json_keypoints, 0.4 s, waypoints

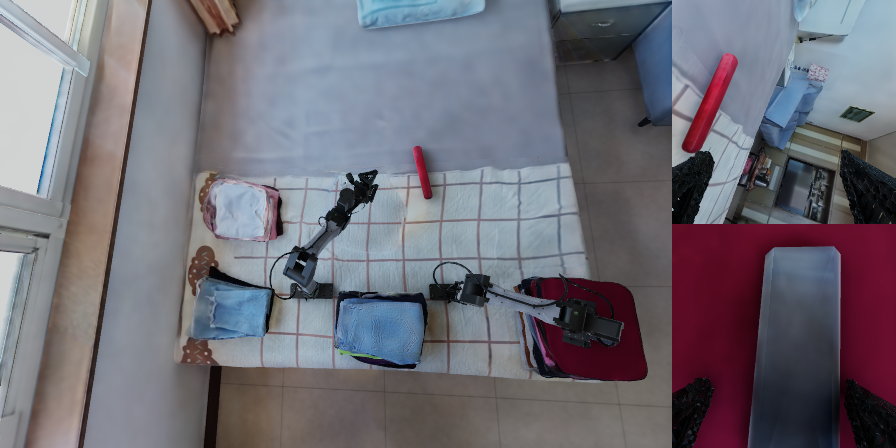R -95 -643 294, -12 -55 -83, -97 26 -3, 93. L 445 11 235, 72 -66 -24, 31 -1 95, 93. Camera 3 -7 1459, 21 14 -97, 1 -99 -14
{"right": {"points": [-80.6, -577.3, 393.6, -40.0, -657.4, 295.9, -149.6, -628.3, 292.3]}, "left": {"points": [358.6, 89.7, 263.6, 461.9, 10.6, 289.1, 427.5, 11.4, 181.7]}}

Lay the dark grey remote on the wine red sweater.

{"right": {"points": [-67.7, -523.2, 474.4, -36.6, -617.8, 386.5, -145.7, -584.4, 386.0]}, "left": {"points": [358.6, 89.7, 263.8, 461.8, 10.5, 289.4, 427.5, 11.4, 181.9]}}
